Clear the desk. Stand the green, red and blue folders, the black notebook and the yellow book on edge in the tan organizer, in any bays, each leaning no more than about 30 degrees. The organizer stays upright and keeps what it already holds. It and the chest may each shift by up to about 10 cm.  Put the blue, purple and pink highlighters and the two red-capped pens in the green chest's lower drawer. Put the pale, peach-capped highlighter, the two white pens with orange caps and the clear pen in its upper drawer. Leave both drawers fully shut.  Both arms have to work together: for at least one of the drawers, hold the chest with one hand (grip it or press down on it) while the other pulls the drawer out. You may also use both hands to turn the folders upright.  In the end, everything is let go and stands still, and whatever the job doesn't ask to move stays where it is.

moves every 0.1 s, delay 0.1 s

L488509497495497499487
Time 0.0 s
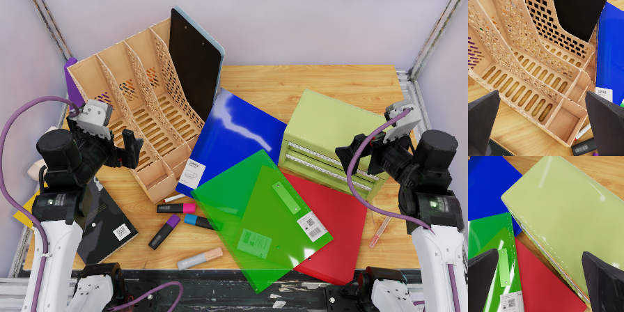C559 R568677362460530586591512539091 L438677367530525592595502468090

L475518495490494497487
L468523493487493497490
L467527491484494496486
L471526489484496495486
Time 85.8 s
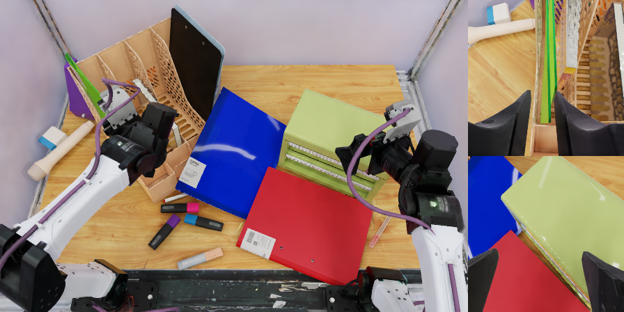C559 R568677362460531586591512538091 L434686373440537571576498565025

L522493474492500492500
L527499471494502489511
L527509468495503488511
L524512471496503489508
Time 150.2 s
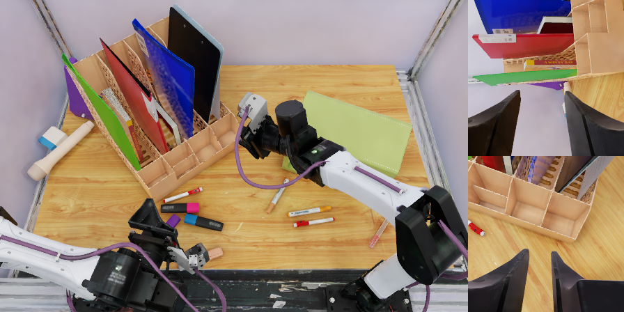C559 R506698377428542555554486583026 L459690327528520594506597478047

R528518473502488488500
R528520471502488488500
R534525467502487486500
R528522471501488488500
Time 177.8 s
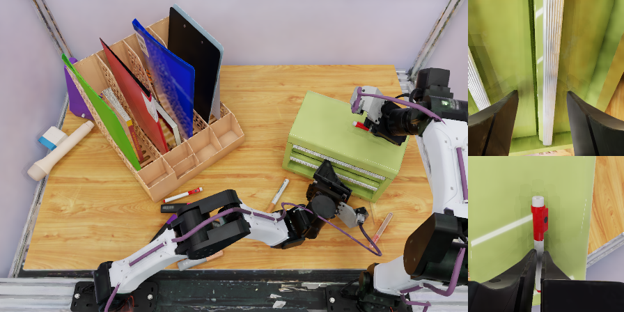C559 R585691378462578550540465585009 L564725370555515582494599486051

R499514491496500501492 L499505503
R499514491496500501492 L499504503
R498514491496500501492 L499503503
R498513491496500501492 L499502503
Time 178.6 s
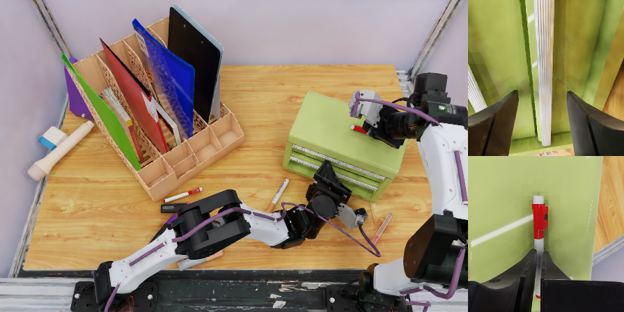C559 R585693378462577551540464585009 L564726369555517582491599486051

R499505493496500501493 L499500503
R499505493496500501493 L498500503500500500460
R499505494496500501492 L499500503500500500460
R499505495497500501492 L498500503500499500460
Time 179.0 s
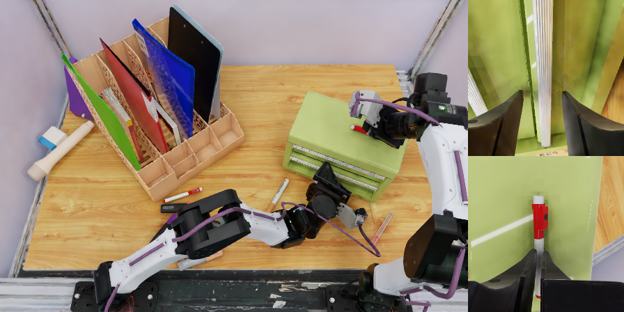C559 R585693378462577551540464585009 L564726370556517581491599486029

R499505495497500501492 L498500500500499499483
R499504495497500501492 L498500500500499499483
R499504495497500501493 L498500500500499499483
R499505495497500501493 L493500487
R499504495497500501492 L487500474
R499504495497500501492 L481501462
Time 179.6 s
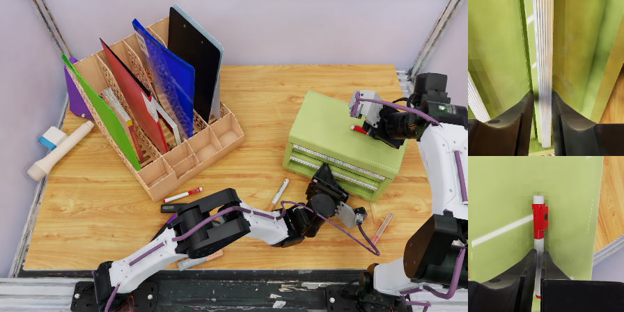C559 R585693378462577551540464585009 L564726370556516581492599486018

R499504495497500501492 L475501453
R499504495497500501492 L473501452499497501490
R499504495497500501492 L475501456499497502490
R499504495497500501492 L478500462499497501490
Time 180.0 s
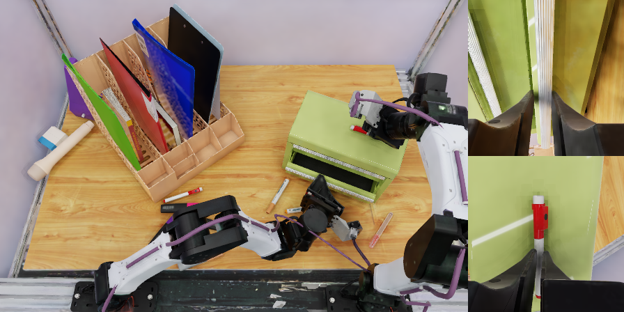C559 R585693378462577551540464585009 L560726362558515580493599487018

R499505495497500501493 L482500472499497501490
R500505495497500501492 L484500475499497501490
R500504495497500501492 L485500477499497501490
R499504495497500501493 L484500477498497501490
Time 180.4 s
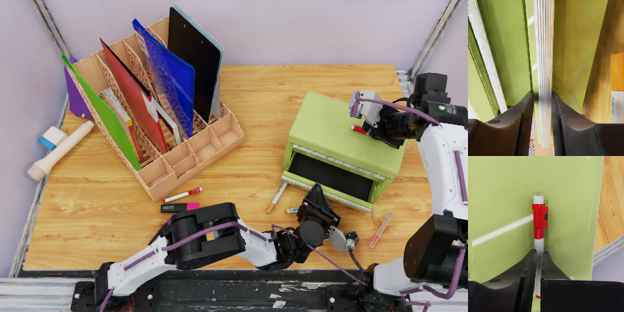C559 R585693378462577550540464585009 L557726355557515581493599487018

R499505495497500501492 L484500477498497501490
R499504495497500501492 L485500478498497501490
R499504495497500501492 L485500479498498501490
R500504495497500501493 L485500479498498501490
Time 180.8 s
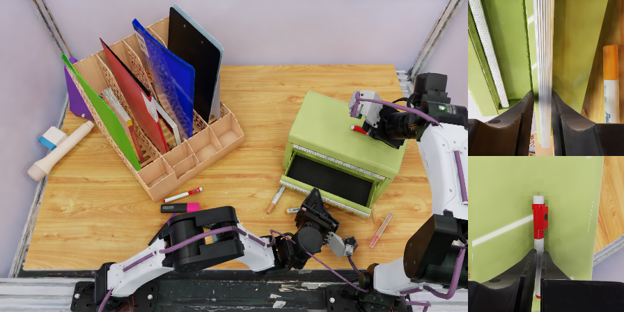C559 R585693378462577550540464585009 L556726352557515581492599488018

R500504495497500501492 L485500479498498501490
R500504495497500501492 L487500482498498501490
R499504496497500501492 L489500485498498501490
R499504496497500501492 L489500487498498501490
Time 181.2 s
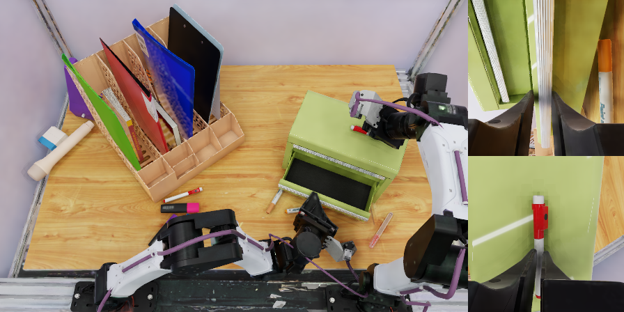C559 R585693378462577550540464585009 L555726349557515581492599487018

R499504496497500501492 L490500488
R500504496497500501492 L490500488498498501490
R500504496497500501492 L490500488
R500504496 L490500489
R499504496 L493500494
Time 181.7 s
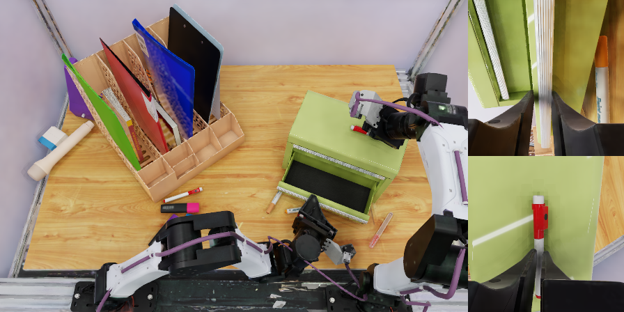C559 R585693378462578550540464585009 L554726347557515581492599487018

R499504496497500501492 L495500500
R500504496 L497499502
R500504496 L497499502
R500504496 L497499502
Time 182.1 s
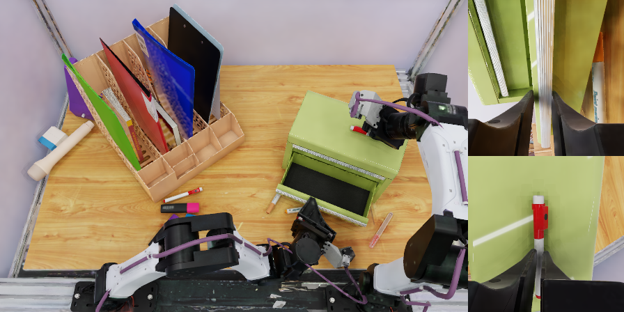C559 R585693377462578550540465585009 L553726345556517581492599485018

R500504496 L497500502
R500504496 L497499502501498500527
R500504496 L497499502501498500527
R500504496 L497499502501498500526
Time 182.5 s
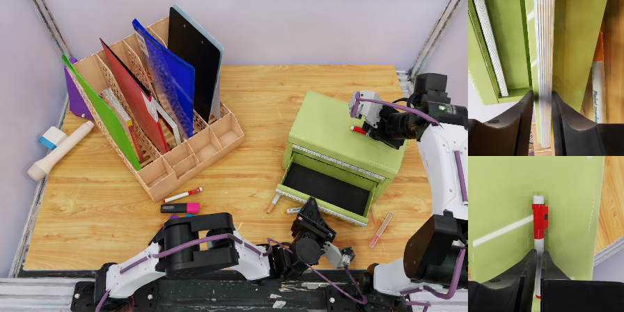C559 R585693377462578550540465585009 L552727345555518581491598485030

R500504496 L503494501
R500504496 L506491501501502496500
R500504496 L507491500501502496500
R500504496 L507491500501502496500
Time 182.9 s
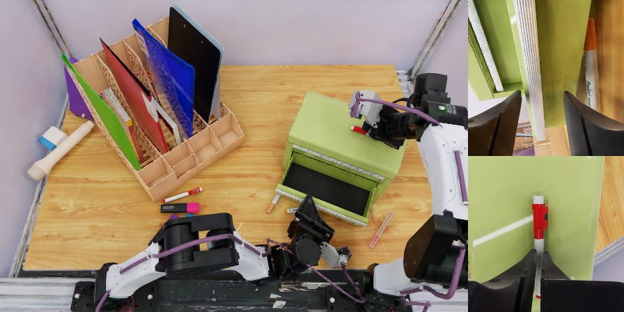C559 R585693377462578550540465585009 L550728345553519583488598485044

R500504496 L507491500501502496500
R500504496 L506493500501502497500
R500504496 L496492489
R500504496 L485491478
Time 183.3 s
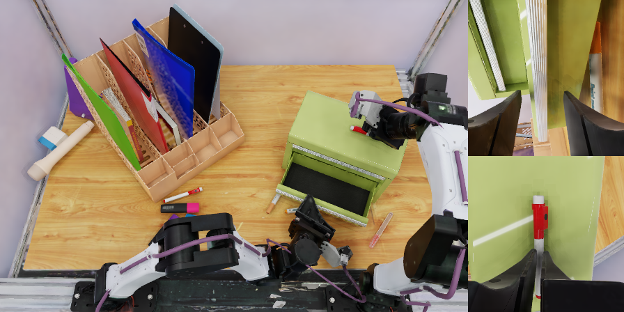C559 R585693377462578550540465585009 L551727345554517582491599485044

R500504496 L483493479
R500489495 L474493481496501500500
R499474494 L469493488492500500500
R499470494 L467497493491499500500
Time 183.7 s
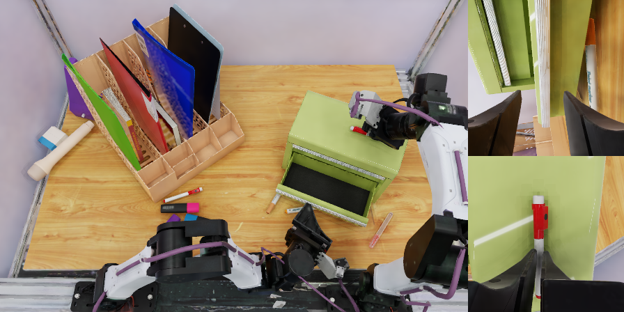C559 R584693376461579548540467586009 L547724338558517580491598485044

R494463492 L462501497486500501500
R488462485506500499492 L459508499481502502500
R489468486506500499492 L462516500483503505500
R484468481510499501492 L460517503481503505500
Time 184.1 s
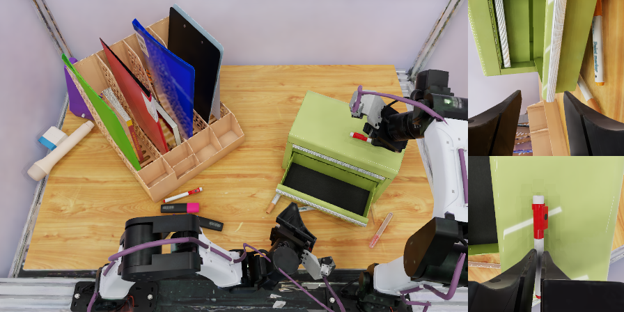C559 R583690371460582542541475588009 L539720336559522577494597477044

R483473477512499503492 L459519503479503505500
R485480481511499504492 L461524501480503507500
R483485482513497508492 L457521500478504507500
R483487488514495512492 L455521498476505507500
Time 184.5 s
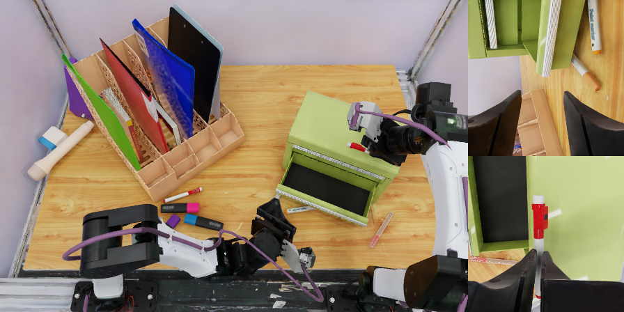C559 R579686361459580544541473587009 L528719338562534571494592462044

R486489495513495511492 L459525497480504508500
R488496498513496506492 L456525496478504508500
R489506500513497501492 L455527494476505508500
R492507502511498499492 L459530494479505510500
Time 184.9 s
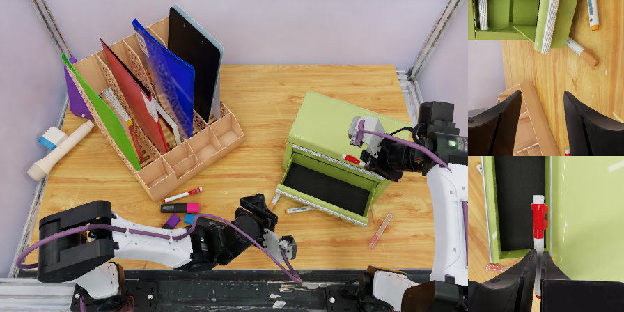C559 R574689352451575544542476588009 L518717339565545561493584446044

R495511504510500495492 L459527494479504509500
R499512510510502490492 L463527491479505509500
R501524508507504487492 L458531489477506510500
R503528507506506485492 L454529490476506509500
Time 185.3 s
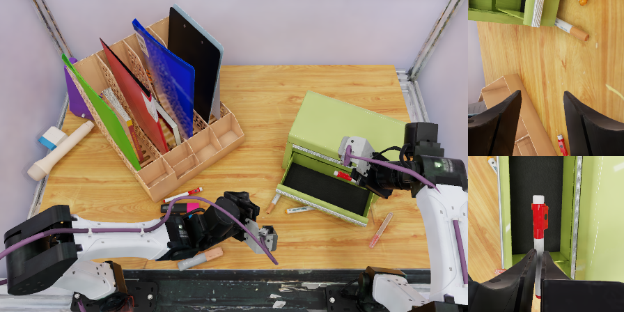C559 R571699346452577542539476589009 L508717341567554552491575435044

R506526510507508484492 L455527488476506508500
R506526512507509484492 L456529486475507509500
R507511517509508488492 L452530483473509509500
R507497522511507493492 L450530482471510510500
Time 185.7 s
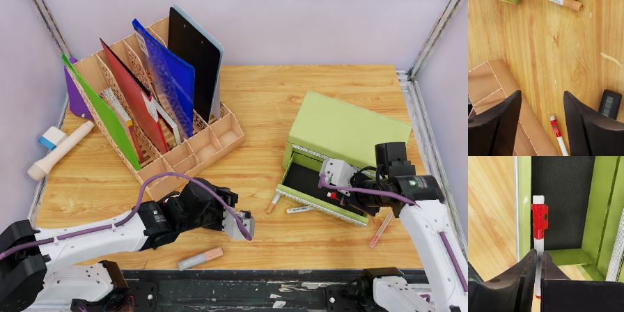C559 R570714341465586536537477590009 L497716343567561542490564423044

R507485526513506496492 L460527480474510508500
R504482525513503498492 L467523478475511507500
R502483523512502499492 L475517477476511505500
R500483522512501500492 L476513481478510504500
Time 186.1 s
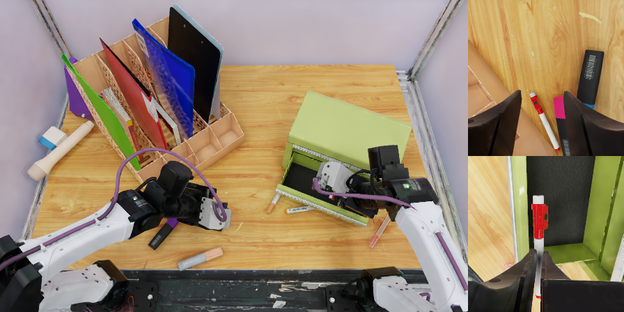C559 R572715342470588538539475588009 L484721342566571527485547413044

R500484520511501500492 L479513483480508504500
R499486516509500500492 L488520480481508505500
R499489512507500500492 L494523479482507506500
R499491508504500500492 L497523481483505506500
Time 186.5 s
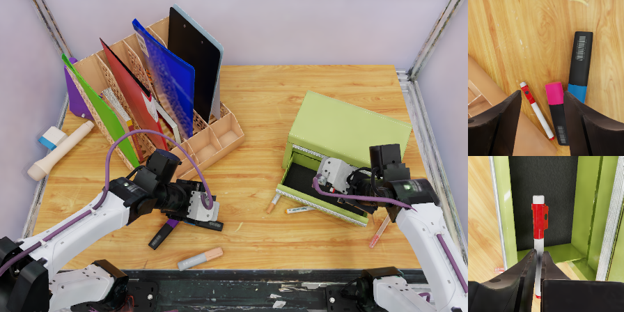C559 R572713345471585544540468586009 L479722342565574516480537409044

R499493505 L498520484484504505500
R499494503 L498518486485503505500
R499497501 L498517487486502504500
L498517487486502504500
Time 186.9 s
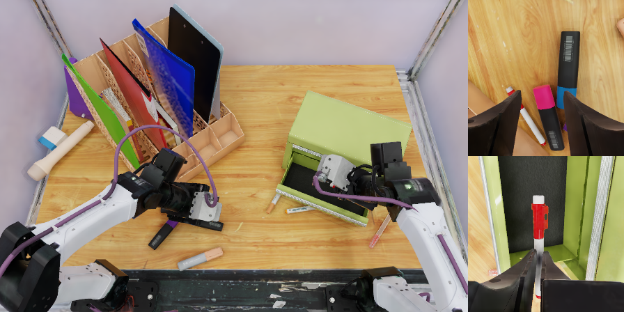C559 R572711347471583548540465585009 L479725341562578509477529407044

R500502498 L497514487488502504500
R500502498 L497511487489501503500
R500502498 L497509488491501502500
R500502498 L496508487491501502500
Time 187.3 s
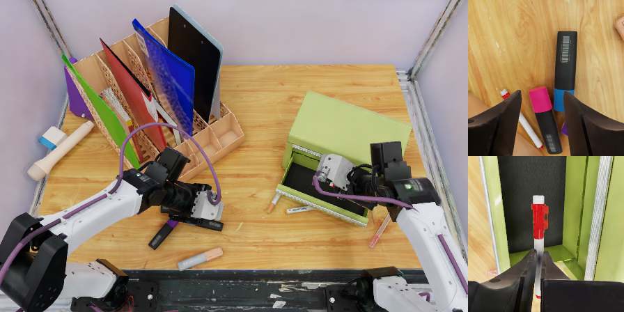C559 R572711347471583548540465585009 L479727341561579506476525406044

R500502498 L496508487491501502500
R500502498 L497508487491501502500
R500501499 L497508489492501502500
R500501499 L497505492494501501500
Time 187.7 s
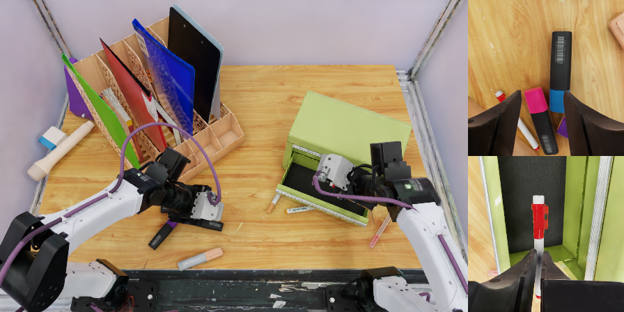C559 R572711347471583548540465585009 L479728339560580502475522406044

R500501499 L498502495496500501500
R500501499
hold
hold
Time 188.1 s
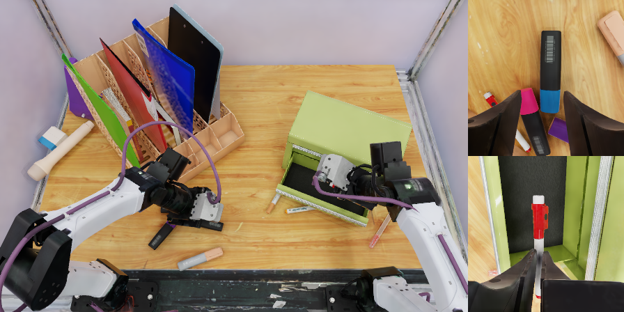C559 R572711347471583547540465585009 L479729337560580498475517405044

hold
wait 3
R503514505 L503512501496500503500
R505528510 L506524500491500507500
R506532511 L507526500490500507500
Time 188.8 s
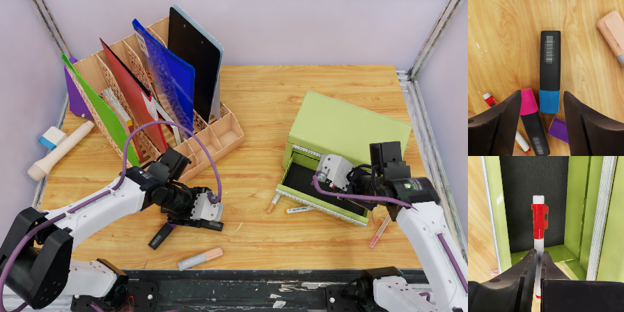C559 R572712347471584547540466585009 L479731338558581496475514404044

R506539511 L508523499492500507500
R505534512 L507514500495499505500
R503530513504498501492 L508510502497499504500
R502527511503497502492 L506510503497499504500
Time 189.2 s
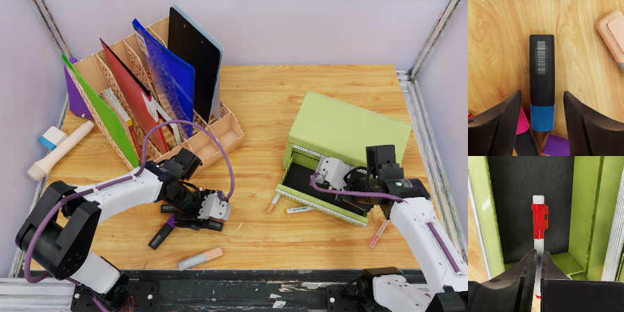C559 R574722350473585545541468585009 L480738337553584487473501404044

R500518508503497502492 L503507502498499503500
R500516507503497502492 L501504501
R500518503502497502492
R500520501500497502492
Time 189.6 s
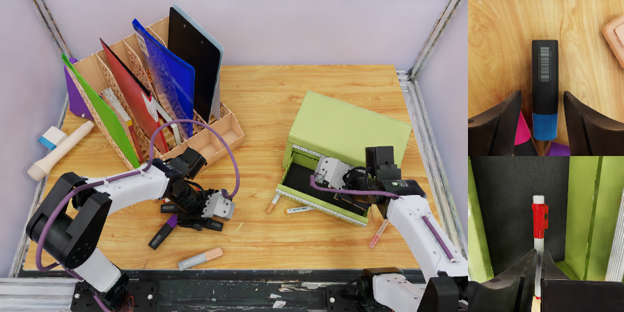C559 R575725353473584547541466585009 L481740337551585484474498404044

R500520500
R501518500
R501517500
R500517499
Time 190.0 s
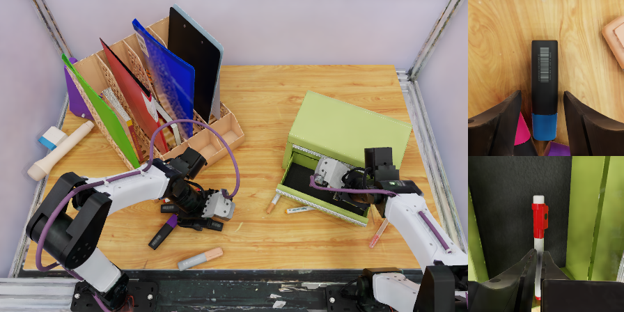C559 R575729354472584547540466585009 L481740337551585484474497404044

R500515499
R499512497
R499510497
R499509496
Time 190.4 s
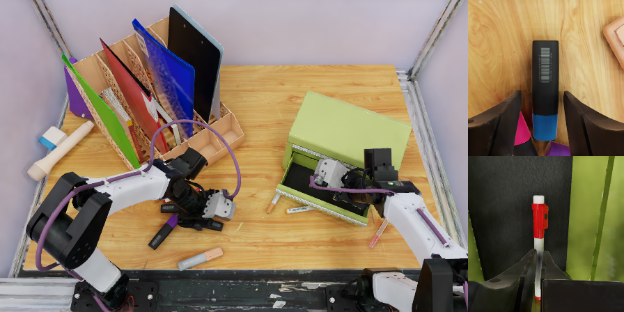C559 R575731355472584547540466585009 L481740337550585485474498403045

R499509495
R499510494
R499508495
R499504497
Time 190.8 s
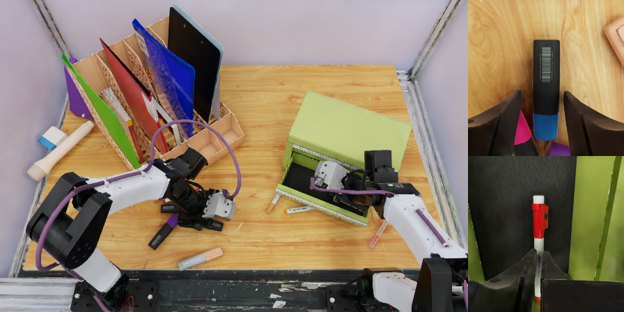C559 R575732354471584546540466585009 L481740337550585485474498403044

hold
hold
hold
hold
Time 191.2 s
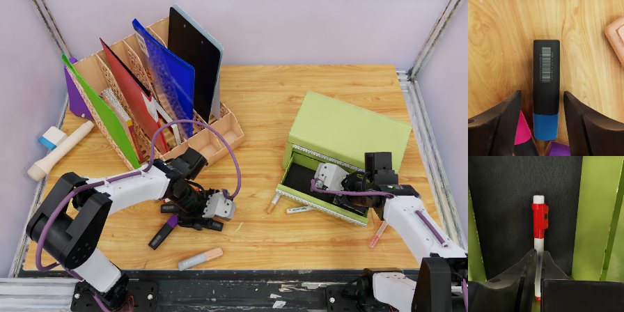C559 R575733354470583546539467586009 L481740337550585485474498403044

hold
R500499500501501500514 L500500499500500500460
R500500500501501500514 L500500499500500500460
R500499500500501500513 L500500499500500500469
L500500500500500500475
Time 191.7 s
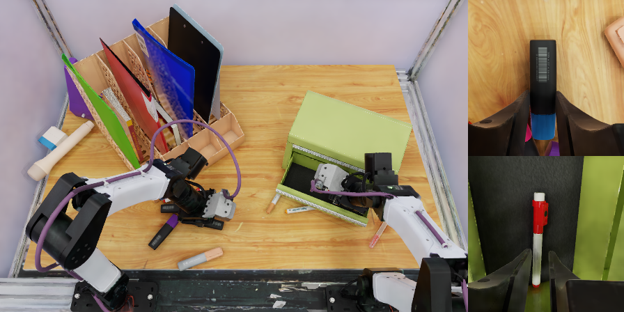C559 R575733354470583546539466586021 L481740337550585485474499403026

R501498501 L499500500500500500475
R501498501 L499501500500500501475
R501498501
R500498501
R500498501
R501498501
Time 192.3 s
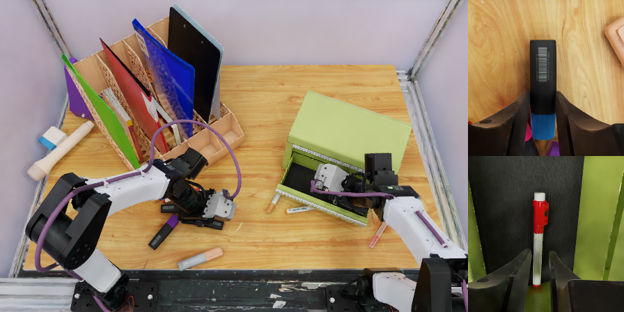C559 R575733354470583546539467586021 L481740337550585486474499403026

R501498501
R499484497
R496470492
R496464490
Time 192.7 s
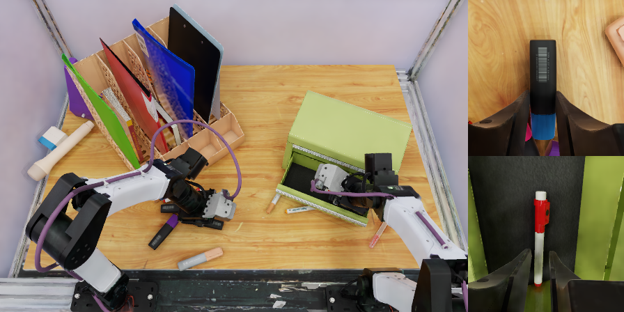C559 R575732353470584546540467585021 L481740337550586486474499403026

R495455487 L497485501506500495490
R495455480497500500500 L494470503512500491490
R504452477494503501500 L504461506515501488490
R512448478493506503500 L517459511516502487490
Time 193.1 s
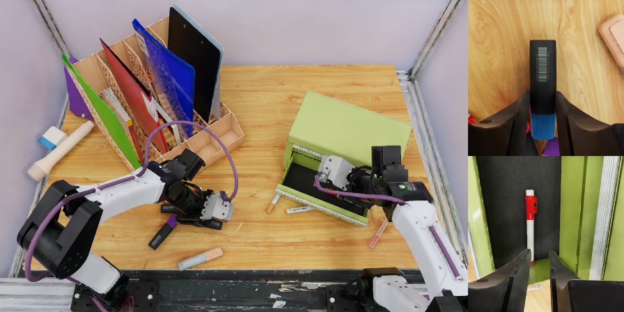C559 R574716352470581551541463583021 L481736337553584491474506404026

R521456480491508505500 L531472514511503491490
R524465481490508507500 L540483515507504494490
R521473482489506508500 L549483518506504495490
R509487485490501507500 L538486519505501495490
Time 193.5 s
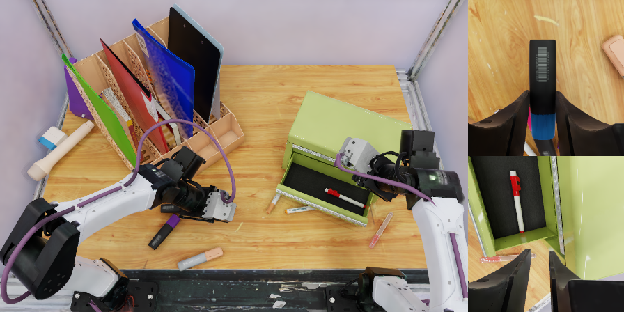C559 R582700349474581553552466578021 L488727338560580497471518406026

R510490487492500508500 L537487520505500496490
R515493488492502509500 L539487519505500496490
R523489490493504511500 L547484521506501496490
R517490494495502508500 L539487518506501495490
